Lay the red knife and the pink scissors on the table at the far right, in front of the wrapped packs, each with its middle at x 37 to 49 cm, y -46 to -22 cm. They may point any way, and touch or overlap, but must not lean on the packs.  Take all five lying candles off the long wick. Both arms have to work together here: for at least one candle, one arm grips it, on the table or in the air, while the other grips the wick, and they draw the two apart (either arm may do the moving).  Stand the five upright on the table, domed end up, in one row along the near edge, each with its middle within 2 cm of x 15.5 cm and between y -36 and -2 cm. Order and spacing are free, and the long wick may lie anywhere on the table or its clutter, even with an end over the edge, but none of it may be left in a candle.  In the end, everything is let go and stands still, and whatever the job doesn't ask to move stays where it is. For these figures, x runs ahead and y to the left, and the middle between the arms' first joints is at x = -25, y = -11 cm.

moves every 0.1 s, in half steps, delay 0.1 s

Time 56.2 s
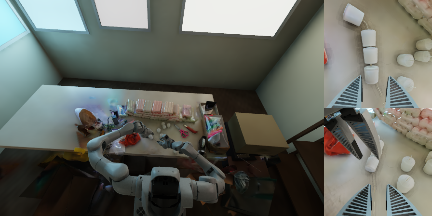C551 R504821400450571549570501571032e598766299 L482818411527593525584465541053e402705338

R492500501 L497502497e506480511
R492500501 L499492510499498499500
R492502501 L499494507
R493502502 L499502501497498500500
R494502500 L499504499
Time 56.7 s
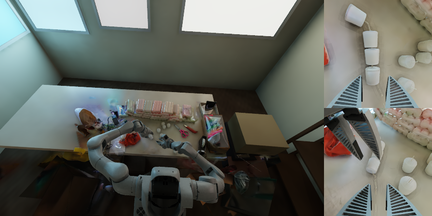C551 R502821400449571549570501571032e597766299 L481818412527594523584465542053e403702339

R496502502 L497502497494498500500
R496504502e506494508 L497502497e508486509
R496502502e506494508 L499502499e506484508
R496498504 L500494506499498499500
R493500502 L499496504
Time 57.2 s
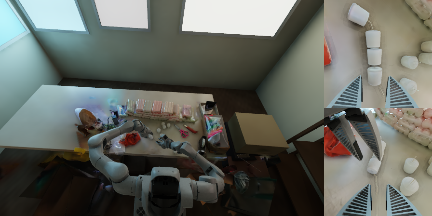C551 R501821400450571549570501571032e597766300 L480818412526594521583467544053e404701341

R492500501 L499502499
R496500502 L501502496
L501502496
L501502496
L500502497
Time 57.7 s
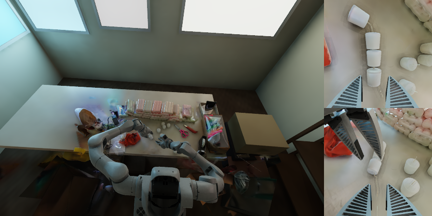C551 R500821400450571549570501571032e597766301 L480818413527594521583467545053e405701342

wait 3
L503512500496500502500
L506522500492500503500
L508526499492500503500
L507524498493500505500
L505522497495500503500
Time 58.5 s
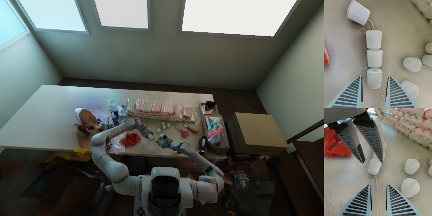C551 R500821400449571549570501571032e597766301 L481822413524596516584471547053e408702345

L506520500
L504518498
L506516500e512498508
L504516501e510498509
L506506511
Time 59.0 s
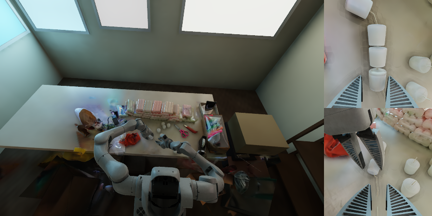C551 R500821400449571549570501571032e597766301 L482827412524596514584473547053e411703347

L503508508
L500508503
L500504500500500500495
L500502503501500501495
L499502501501500501490
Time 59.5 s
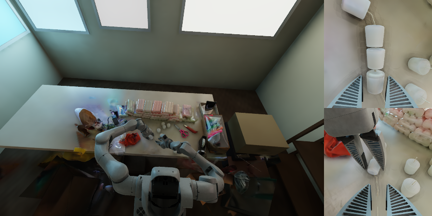C551 R500821400449571549570501571032e597766301 L483828413524596514584472547048e412703348

L499502501500500500490
L499502501500500500490
L500502500500500500490
L501500499500500500490
L501500499500500500495
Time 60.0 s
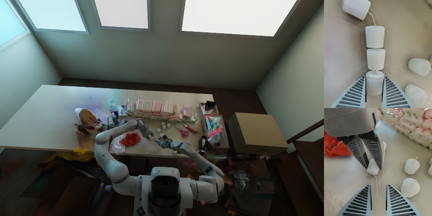C551 R500821400449571549570501571032e597766301 L482828413524596514584472547035e412704348

L500500500500500500495
L501498499500496500495
L503496497500494500505
L504496496500492500500
L505496494500492500500
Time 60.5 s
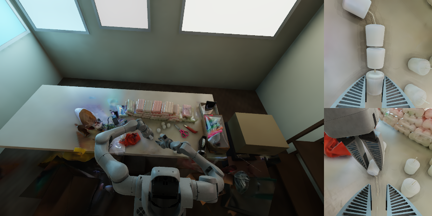C551 R500821400449571549570501571032e597766301 L483828413523596516582472550035e412704347

L502496494
L504494496499486499500
L508490497499474499500
L511490494500468500500
L511492494500468500500
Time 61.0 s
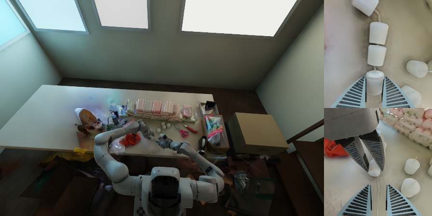C551 R500821400449571549570501571032e597766301 L485826412520596519573472562035e411704346

L505496494499482501500
L502498494
L503498497
hold
hold
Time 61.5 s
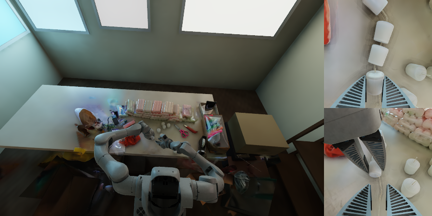C551 R500821400449571549570501571032e596766301 L485825411518596520568473568035e411705346

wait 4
R492510512
R487520521
R487516526
R493506517
R495508509
R496514504
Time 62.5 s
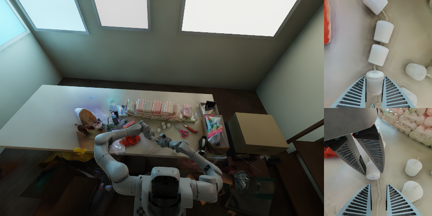C551 R498825404450571549570501571032e594766303 L485825411518596520568473568035e411705346

R496514504
R498512506
R496510504
R496508504
R496508504501498501500
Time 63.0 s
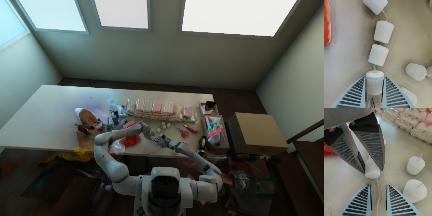C551 R497829405450571549570501571032e594767303 L485825411518596520568473568035e411705346

R499508504
R502506504
R500502503501500499468
R499500501501500499468
R500500503501500499488
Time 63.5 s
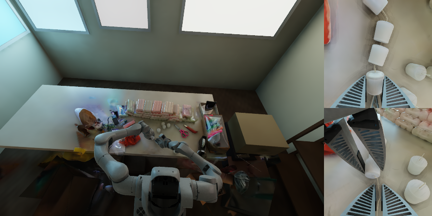C551 R497830405449571549570501572000e594767303 L485825411518596520568473568035e411705346

hold
hold
hold
hold
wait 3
R511498494500498500500 L500502500
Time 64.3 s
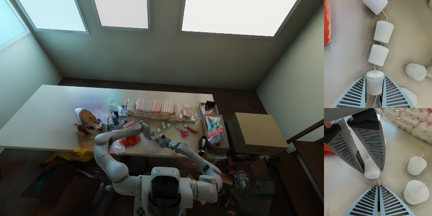C551 R497830405449571549570500572000e594766303 L485825411518596520568473568035e411705347

R521494489499496499500 L500504500
R526492486499496499500 L500506500
R519492493 L501504499
R519494493497498500500 L501504499
R523494489497496500500 L501506499
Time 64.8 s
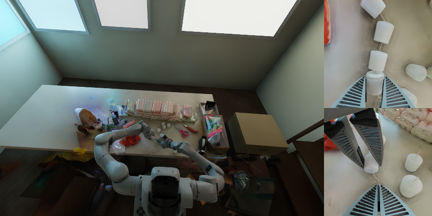C551 R501829402448572546567500574000e599765302 L485826411518596520568473568035e411705347

R529492491 L501506499
R531488495499498499500 L500504497
R526490491499496499500 L499504499
R528490493 L499506499
R530488497500496500500 L499504499
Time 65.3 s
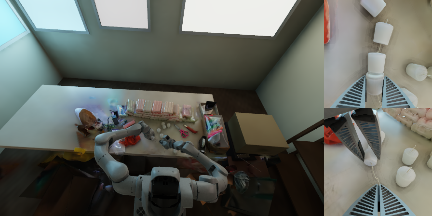C551 R509828400448573544565499576000e604762301 L486826411518596520568473568035e411705347

R527490494
R530488500500498500500
R527488497499496499500
R528490495
R531488498500498500500
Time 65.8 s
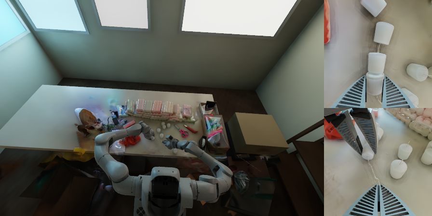C551 R515826398448575541562500579000e610758300 L486827411518596520568473568035e411705347

R520490499
R518494497499498501500
R522492496499496501500
R531490501500496500500
R531488504e514490493
